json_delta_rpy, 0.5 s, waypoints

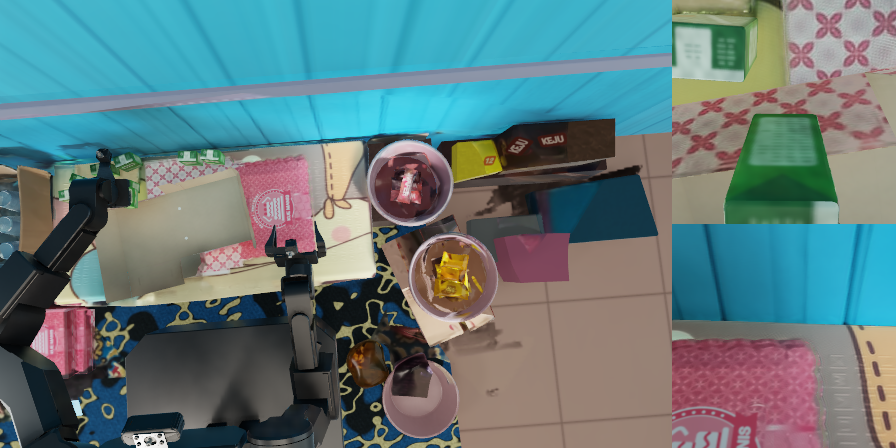R 447 -227 171, 94 1 -34, 2 -100 3, 99. L 567 210 155, 10 1 -100, -1 -100 -1, 25. Camera 342 -328 1377, 9 0 -100, -8 -100 -1

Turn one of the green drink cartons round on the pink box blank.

{"left": {"position": {"x": -32.0, "y": -125.2, "z": 8.5}, "rotation": {"roll": 0.0, "pitch": -0.4, "yaw": -34.1}, "grip": 0.19}}
